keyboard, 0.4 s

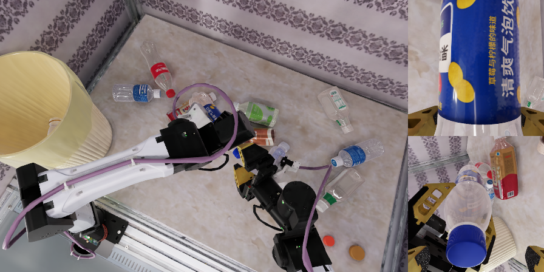R 88 569 125, -51 33 79, -1 92 -39, 79. L 51 586 200, 29 83 48, 60 -55 58, 58. Camera 773, 0 95 31, 100 0 0

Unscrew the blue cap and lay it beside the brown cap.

L> x41
